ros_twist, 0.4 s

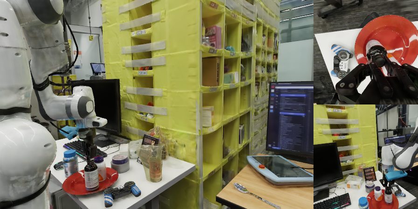R 364 213 136, 0 -1 -100, 35 94 -1, 27. Camera -182 -480 496, 85 51 -13, 51 -86 -4

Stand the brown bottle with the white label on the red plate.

twist: {linear: {x: -0.001, y: 0.001, z: -0.003}, angular: {x: 0.00, y: 0.00, z: 0.00}}
gripper: {position: 0.000}
